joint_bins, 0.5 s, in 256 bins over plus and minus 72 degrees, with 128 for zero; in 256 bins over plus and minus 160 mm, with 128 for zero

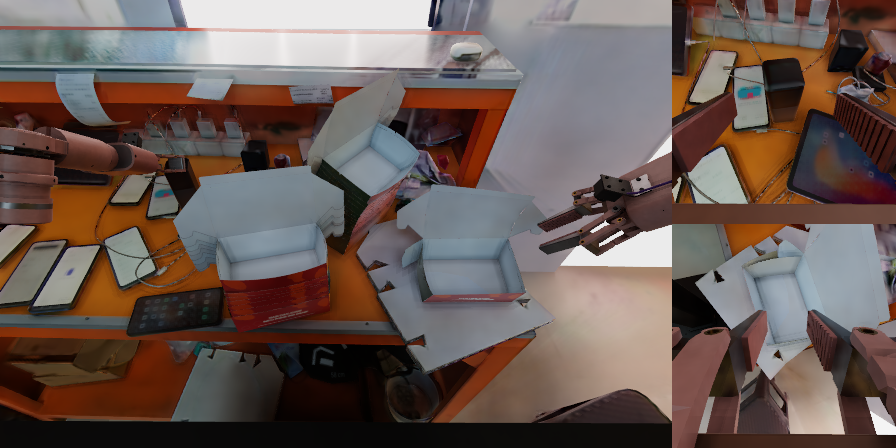R joints -59 36 119 -126 106 121 -11, 393 -332 203, 26 44 -86, 94 -30 13, 36. L joints -5 37 10 -120 -41 76 -99, 617 375 166, 75 6 -66, 9 -100 1, 81. Torso joints 81. Base. Head 0 46. Camera 58 0 576, 70 1 -72, 0 -100 0

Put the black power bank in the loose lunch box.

119 131 132 124 127 126 118 112 129 135 130 134 128 131 122 255 128 128 128 128 128 128
